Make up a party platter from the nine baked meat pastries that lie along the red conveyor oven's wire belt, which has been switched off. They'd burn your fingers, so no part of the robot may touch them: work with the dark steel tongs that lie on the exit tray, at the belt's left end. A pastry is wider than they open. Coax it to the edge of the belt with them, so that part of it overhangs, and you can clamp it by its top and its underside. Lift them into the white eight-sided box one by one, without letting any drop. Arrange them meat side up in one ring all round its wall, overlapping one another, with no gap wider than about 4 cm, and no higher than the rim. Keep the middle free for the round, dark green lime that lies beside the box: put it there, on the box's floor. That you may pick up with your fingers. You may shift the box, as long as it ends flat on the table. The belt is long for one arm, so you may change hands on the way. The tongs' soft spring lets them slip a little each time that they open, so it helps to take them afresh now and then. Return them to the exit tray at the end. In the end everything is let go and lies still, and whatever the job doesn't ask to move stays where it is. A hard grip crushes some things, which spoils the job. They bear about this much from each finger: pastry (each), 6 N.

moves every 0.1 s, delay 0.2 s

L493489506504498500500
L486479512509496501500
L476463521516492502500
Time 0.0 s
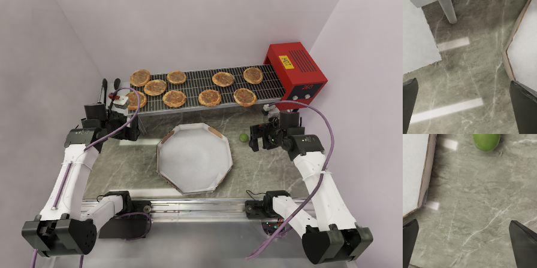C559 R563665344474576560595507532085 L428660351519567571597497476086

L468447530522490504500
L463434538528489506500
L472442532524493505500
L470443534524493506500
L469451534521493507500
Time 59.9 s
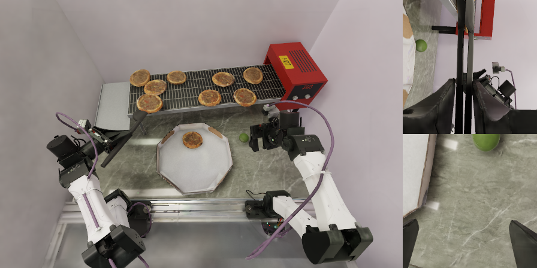C559 R563665344474576560595507532085 L439639336560509579511401503018

L536504493506516502500
L536510494504515502500
L536518496501513501500
L535524499499511501500
L532531504496507500500
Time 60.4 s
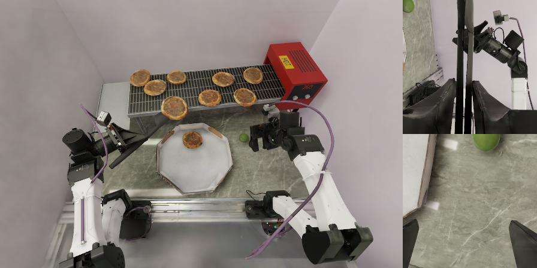C559 R563665344474576560595507532085 L456637329581506558514401490018

L531537509493505501500
L519530512494500501500
L518531514493497502500
L519533514492496503500
L516530513493495502500
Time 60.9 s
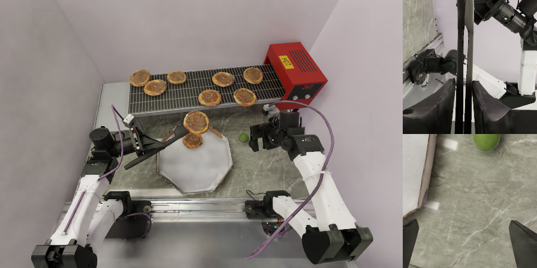C559 R563665344474576560595507532085 L468647328590510543513401496018

L518534512491496504500
L517539516489493505500
L513533515491493505500
L515536516489492506500
L513536519489490508500
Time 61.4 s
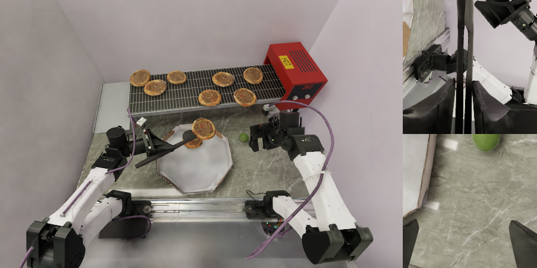C559 R563665344474576560595507532085 L477658329591520538518402509018

L511529518492490507500
L510529518492491507500
L507523521495491507500
L507519521496492506500
L507515520498493505500
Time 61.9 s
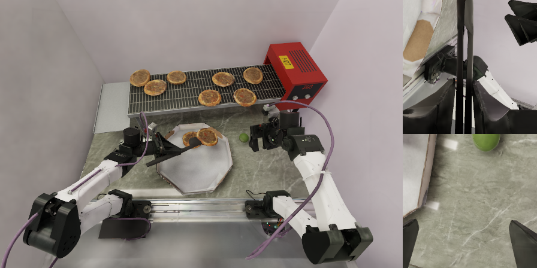C559 R563665344474576560595507532085 L482671333586535537527407526018

L506508520501494504500
L506505519502495504500
L506504518502495503500
L505503516502495503500
L504504514502496503500
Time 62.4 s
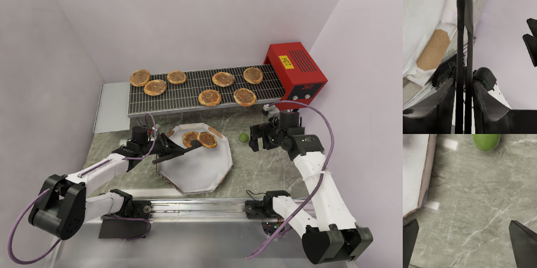C559 R563665344474576560595507532085 L484676336583542536531411532018

L504504514502496503500
L504505514502496503500
L503505512502496502500
L502502510503496502500
L501499509504497501500
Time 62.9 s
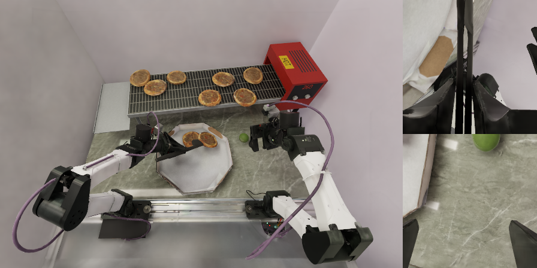C559 R563665344474576560595507532085 L485679338581546535534413535018

L501497509505497501500
L501497509505497500500
L501497509505497500500
L501497508504497500500
L501498505503498500500
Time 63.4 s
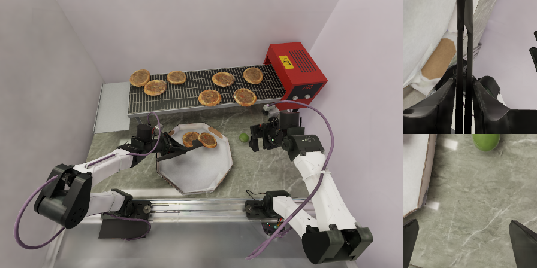C559 R563665344474576560595507532085 L485679339581546537534412534018

L501499503
hold
hold
hold
hold
